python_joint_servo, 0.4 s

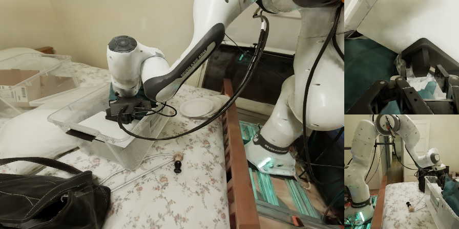R joints -4 23 14 -114 -40 143 93, 654 60 211, 26 -27 -93, 80 60 5, 45. Camera 352 469 608, 16 -75 -64, -96 -27 8
arm.servo_j([-0.076, 0.399, 0.247, -1.991, -0.702, 2.497, 1.632])
arm.gripper.move(0.045)

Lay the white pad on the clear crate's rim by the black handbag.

arm.servo_j([-0.075, 0.451, 0.232, -1.965, -0.730, 2.525, 1.648])
